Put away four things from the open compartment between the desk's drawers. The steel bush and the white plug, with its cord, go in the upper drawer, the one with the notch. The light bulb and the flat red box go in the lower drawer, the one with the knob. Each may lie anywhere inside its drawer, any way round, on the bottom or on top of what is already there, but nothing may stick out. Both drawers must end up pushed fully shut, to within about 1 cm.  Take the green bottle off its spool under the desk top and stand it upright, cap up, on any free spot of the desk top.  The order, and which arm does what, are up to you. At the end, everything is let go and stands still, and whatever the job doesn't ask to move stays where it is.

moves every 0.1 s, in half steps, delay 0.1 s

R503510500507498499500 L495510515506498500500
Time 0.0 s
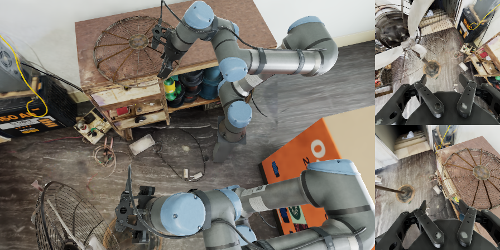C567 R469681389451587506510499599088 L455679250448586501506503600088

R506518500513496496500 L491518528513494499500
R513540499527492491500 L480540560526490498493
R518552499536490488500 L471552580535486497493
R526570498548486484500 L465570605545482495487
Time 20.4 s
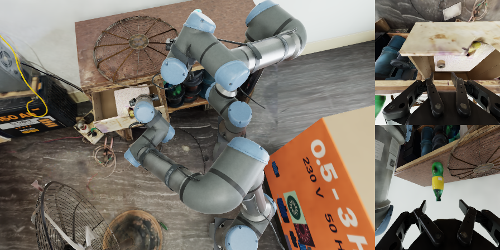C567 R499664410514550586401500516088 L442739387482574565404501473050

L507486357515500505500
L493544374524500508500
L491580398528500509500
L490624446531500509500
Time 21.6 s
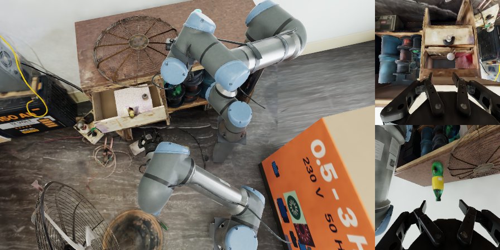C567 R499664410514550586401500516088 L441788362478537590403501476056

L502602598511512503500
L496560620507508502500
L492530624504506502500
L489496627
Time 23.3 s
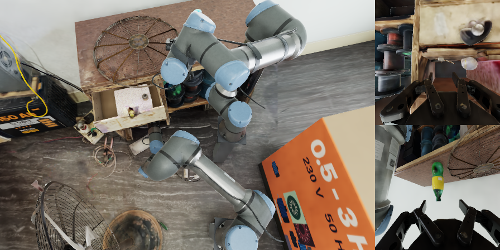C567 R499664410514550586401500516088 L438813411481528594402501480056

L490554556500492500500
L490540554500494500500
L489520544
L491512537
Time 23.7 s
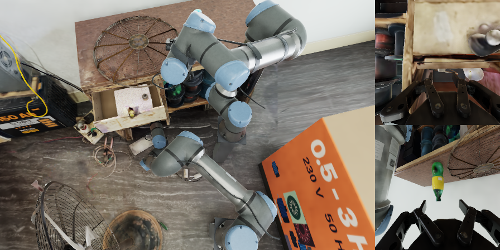C567 R499664410514550586401500516088 L436823422475528593403500474056

L492504530
L494502531
L494502528
L492502527
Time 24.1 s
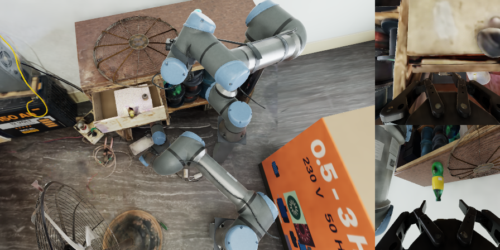C567 R499664410514550586401500516088 L434824428475528593404500474056

L495502515500500500460
L498502507500500500460
L500502500500500500460
L500502500500500500462
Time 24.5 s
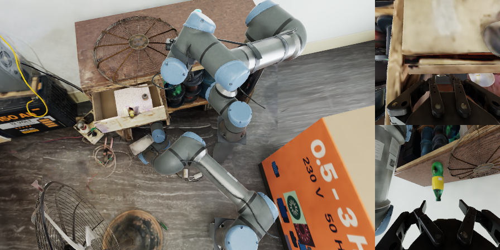C567 R499664410514550586401500516088 L434825431475528593404500474033

L500500500500500500473
L500500500500500500473
L500500500500500500473
hold
L503486492
L505470485
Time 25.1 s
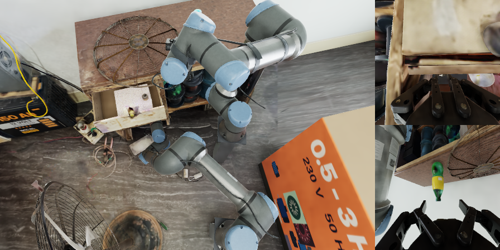C567 R499664410514550586401500516088 L434825431475528593404500474027

L514460445
L520458414
L531468376
L531470368
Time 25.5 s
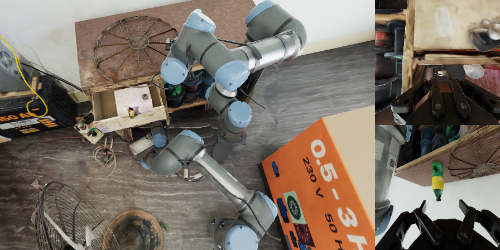C567 R499664410514550586401500516088 L436820422475529593404501474027

L531472359
L529470359
L523464359500500500490
L520460359497500500490
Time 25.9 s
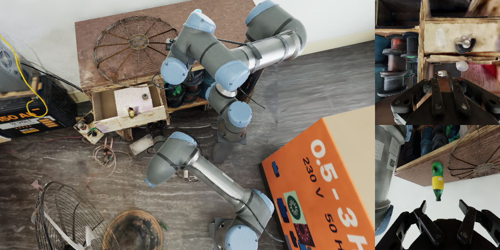C567 R499664410514550586401500516088 L443815394475529593404501474027

L517456359
L516456357497500500490
L514456359
L514454359497500500490
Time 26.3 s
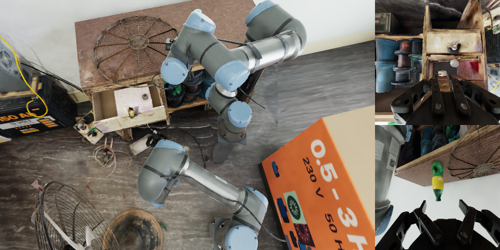C567 R499664410514550586401500516088 L447808368475530592404501474027

L511444364494500500490
L510434369490500498490
L504406394485500495490
L498384416479500495490
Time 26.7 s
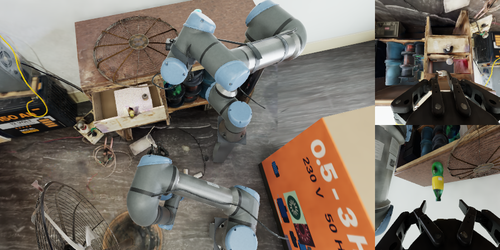C567 R499664410514550586401500516088 L449798343476535590404501474027

L490360455476500495490
L486356474473500495490
L483352491472500494490
L485350493469502494490
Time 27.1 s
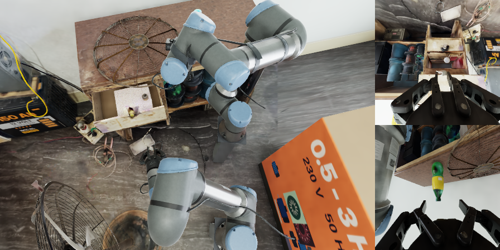C567 R499664410514550586401500516088 L447775334478550584404501473027

L483350494470500492490
L483350494472500494490
L485352495472500494490
L485350495470502495490
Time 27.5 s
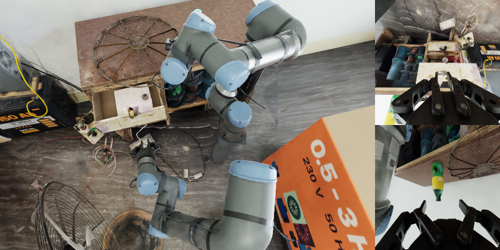C567 R499664410514550586401500516088 L444748333481566573404502473027

L478366526472500494490
L469384557475500494490
L464446604485500495490
L462492625493500498490
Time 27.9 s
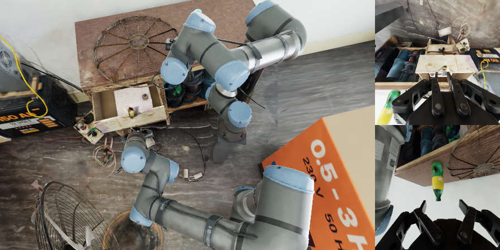C567 R499664410514550586401500516088 L440725339484578561404501473027

L463528641
L462526639
L466534629
L466540621
